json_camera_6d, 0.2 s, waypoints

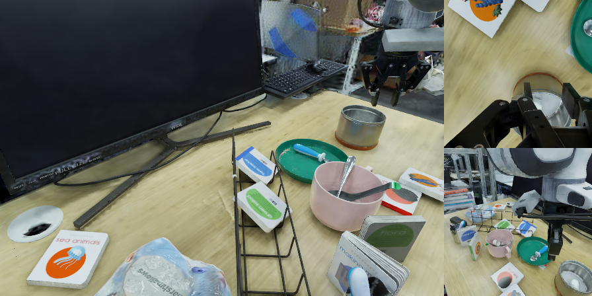R 376 -110 683, 7 81 58, -99 -4 16, 38. Camera 432, 3 -84 -54
{"arm": {"position": [0.376, -0.110, 0.683], "rotation": [-0.154, 0.582, -0.798, -0.986, -0.037, 0.163], "gripper": 0.038}}

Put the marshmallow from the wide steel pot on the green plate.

{"arm": {"position": [0.382, -0.119, 0.733], "rotation": [-0.283, 0.587, -0.758, -0.955, -0.100, 0.279], "gripper": 0.039}}
